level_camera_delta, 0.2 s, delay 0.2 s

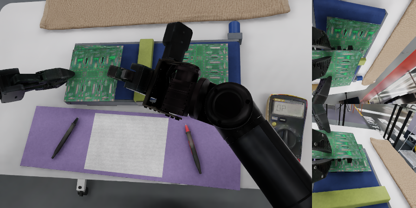R -206 618 323, -68 56 47, 62 78 -4, 13. L -329 620 328, 74 56 39, 62 -79 -4, 15. Camera 752, -16 92 35, 99 17 0

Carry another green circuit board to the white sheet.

R523504436500503500487 L525503439499503499485
